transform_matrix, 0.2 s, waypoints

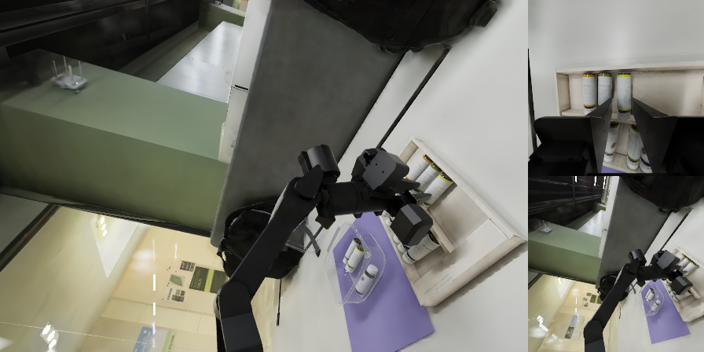R 553 -158 43, 25 -21 -95, -97 -6 -24, 27. Camera 195 -382 390, 78 61 -13, 5 -28 -96
matrix: 0.002 -0.969 0.247 0.553 -0.976 -0.056 -0.211 -0.158 0.218 -0.241 -0.946 0.043; gripper: 0.027

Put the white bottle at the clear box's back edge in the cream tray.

matrix: 0.040 -0.970 0.239 0.552 -0.980 -0.084 -0.178 -0.124 0.193 -0.227 -0.955 0.065; gripper: 0.036
